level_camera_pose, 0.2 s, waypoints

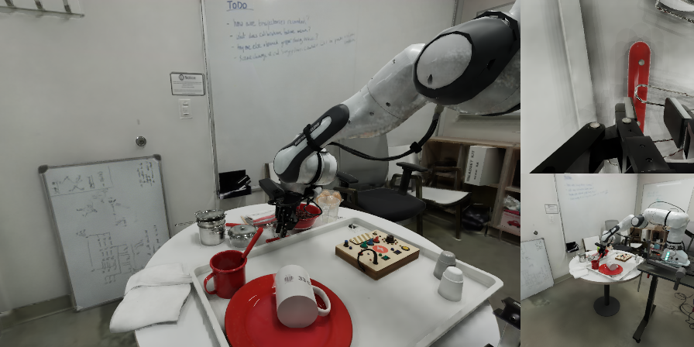R 59 418 783, -26 97 2, -33 -11 94, 26. Camera 445, -1 26 97, 100 3 0
R515604446474597502467489594026

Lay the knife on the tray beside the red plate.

R518603446475597502468490594026
